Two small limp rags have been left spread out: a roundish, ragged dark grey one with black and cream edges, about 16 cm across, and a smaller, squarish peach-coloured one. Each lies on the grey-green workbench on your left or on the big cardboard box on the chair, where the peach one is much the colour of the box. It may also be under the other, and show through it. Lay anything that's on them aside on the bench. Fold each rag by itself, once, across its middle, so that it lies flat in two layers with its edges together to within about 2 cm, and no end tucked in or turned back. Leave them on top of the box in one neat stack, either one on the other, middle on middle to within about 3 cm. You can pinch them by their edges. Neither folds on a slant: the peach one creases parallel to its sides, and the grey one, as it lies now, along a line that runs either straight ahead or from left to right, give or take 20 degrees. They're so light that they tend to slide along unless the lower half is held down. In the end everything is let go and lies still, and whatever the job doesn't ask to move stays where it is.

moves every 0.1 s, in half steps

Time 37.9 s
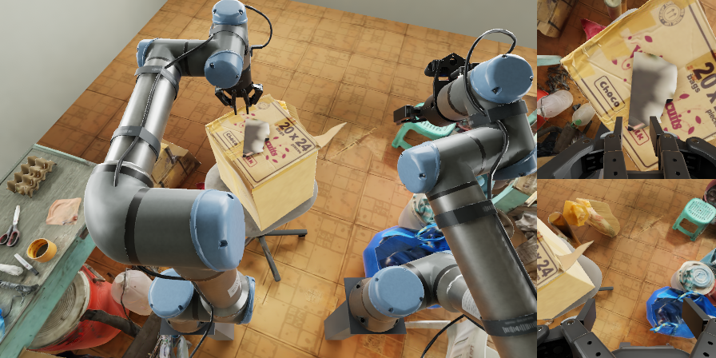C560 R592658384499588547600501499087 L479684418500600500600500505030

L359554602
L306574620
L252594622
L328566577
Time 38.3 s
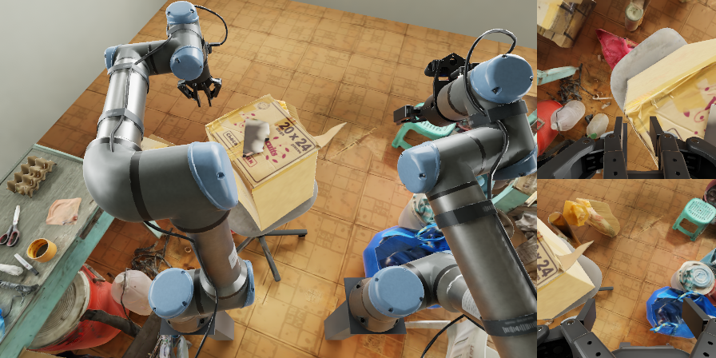C560 R592658384499588547600501499087 L442699440500600500600500505030

L298578564
L241598552
L266588541
L253596514500498500500
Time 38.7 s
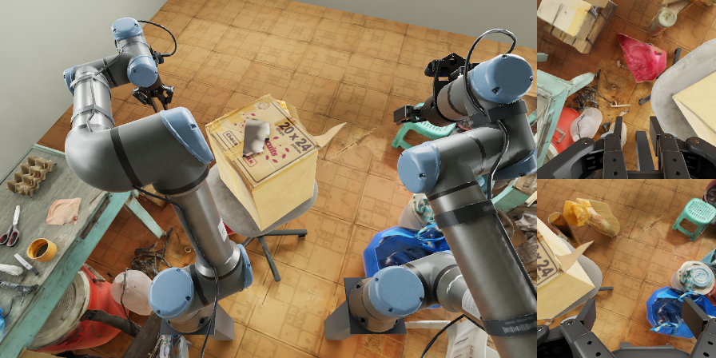C560 R592658384499588547600501499087 L404713448500600500600500505030

L211616484
L242602481
L248606445
L223622409
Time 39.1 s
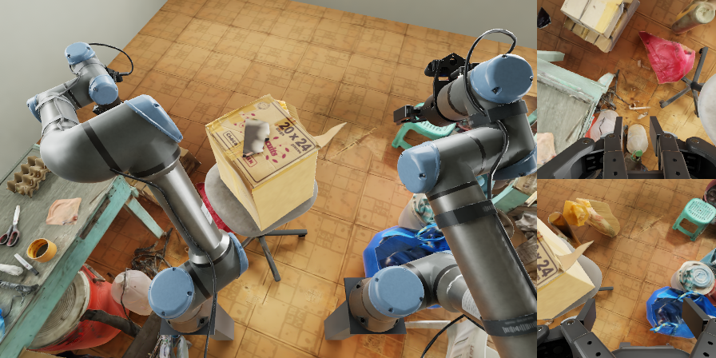C560 R592658384499588547600501499087 L354734442500600500600500506030

L255608414
L282604391
L276614361
L304602374
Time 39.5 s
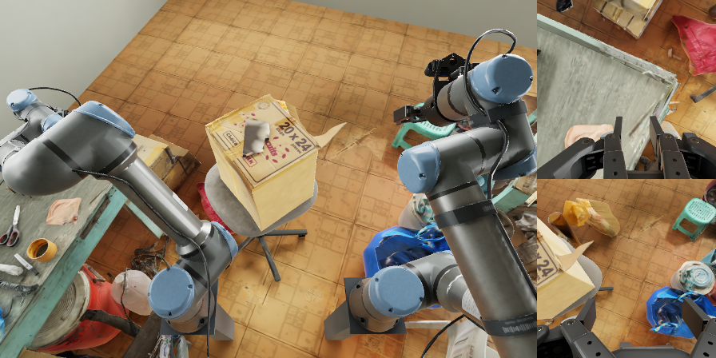C560 R592658384499588547600501499087 L314753423500600500600500506030

L342592371
L353592359500498500500
L326614321
L379584361
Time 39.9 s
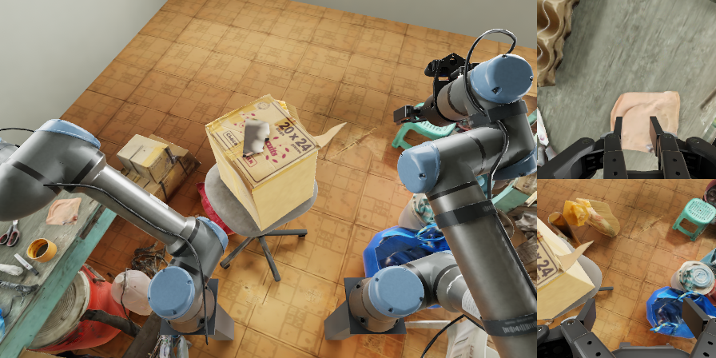C560 R592658384499588547600501499087 L283772394500600500600500507030

L429552411
L470522461
L492506490
hold
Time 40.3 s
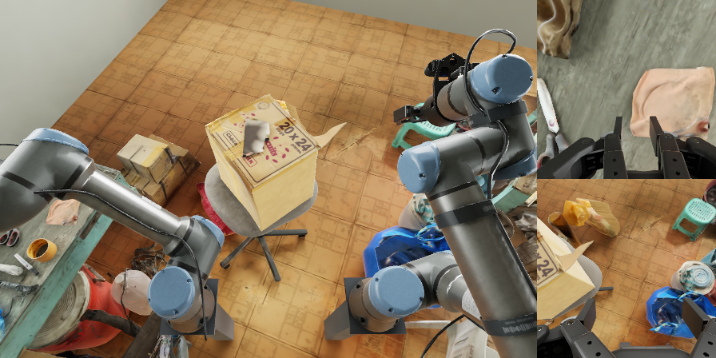C560 R592658384499588547600501499087 L276777386500600500600500507030

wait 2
L498528500
L498578498
L500598498
L503566497
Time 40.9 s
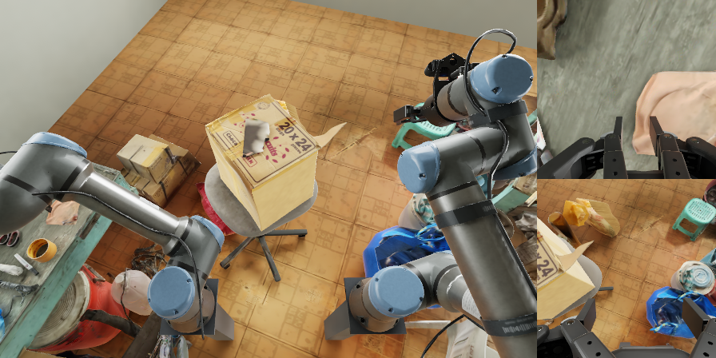C560 R592658384499588547600501499087 L276789386500600500600500507030

L502520498
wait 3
L502502498
L502504500
L502506500
L500506500
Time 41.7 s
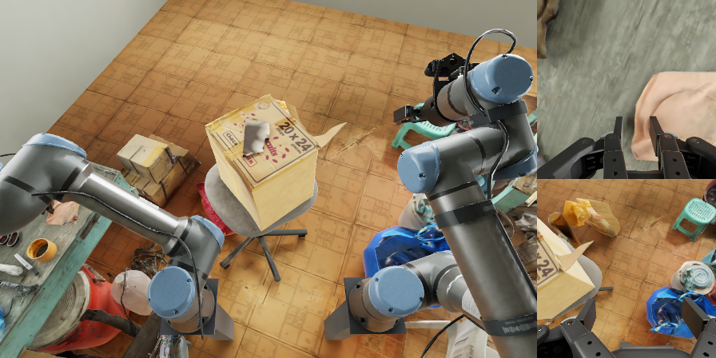C560 R592658384499588547600501499087 L276791386500600500600500507030

L500506500
L500508500
L500508500
L500508500
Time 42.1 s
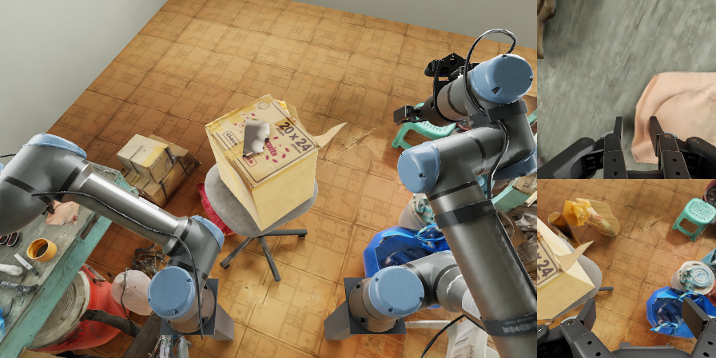C560 R592658384499588547600501499087 L276792385500600500600500507030

L500506500
L500508500
L500508500
L500508500
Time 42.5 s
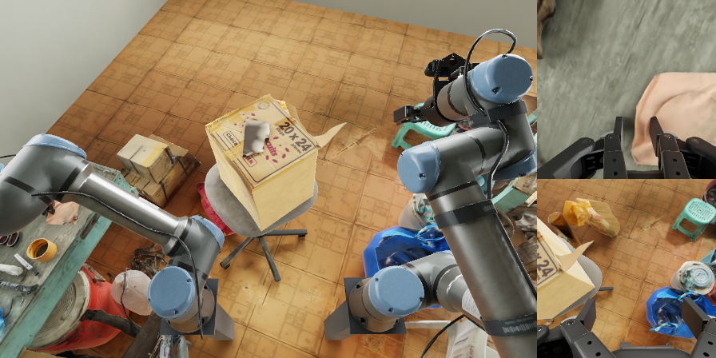C560 R592658384499588547600501499087 L276792386500600500600500507030

L500500500
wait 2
L500496500
L500494500
L500494500
L498488502500500500488
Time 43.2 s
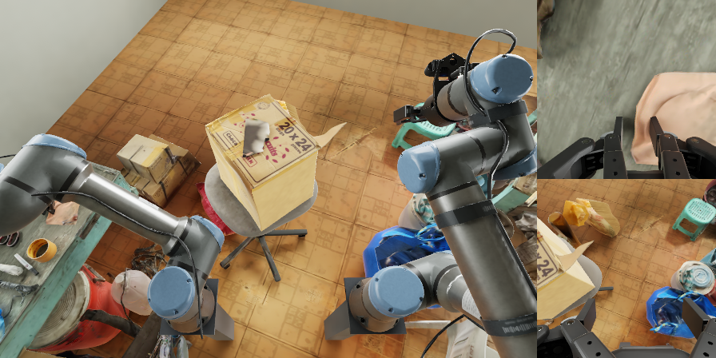C560 R592658384499588547600501499087 L276792385500600500600500507030

L498482502500500500488
L498482502500500502471
L498490502500500502482
L498496500500500502483
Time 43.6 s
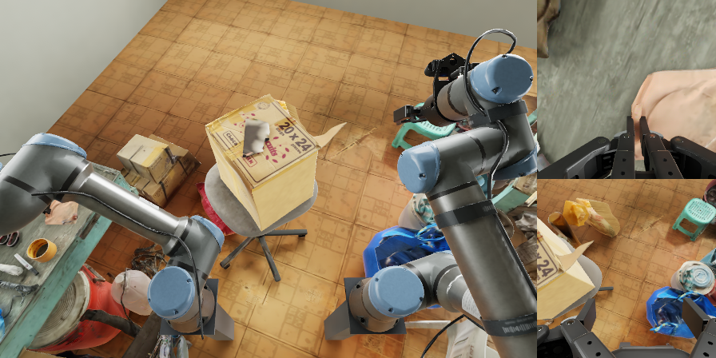C560 R592658384499588547600501499087 L276790385500600500600500507007

L500498502500500500493
L500498502500500500493
L500498502500500500493
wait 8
L488498499
L478496499
